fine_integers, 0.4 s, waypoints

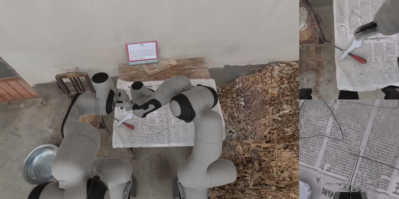R 475 114 46, -1 2 -100, 36 -93 -2, 1. L 337 230 314, 3 -1 -100, 0 -100 1, 78. Camera -139 -2 1208, 51 3 -86, 2 -100 -2
47521,11389,4614,-30659,-5648,67,100,33705,23024,31418,31297,30,413,7800

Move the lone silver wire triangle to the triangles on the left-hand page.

48333,12616,2752,-30683,-5739,65,47,33704,23025,31417,31297,31,412,7800
